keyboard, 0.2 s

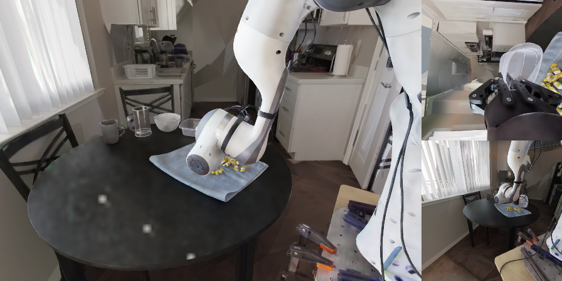R 98 308 830, 39 2 92, 0 100 -2, 16. Camera 509, 0 41 91, 100 0 0

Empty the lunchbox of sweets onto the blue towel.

> x16
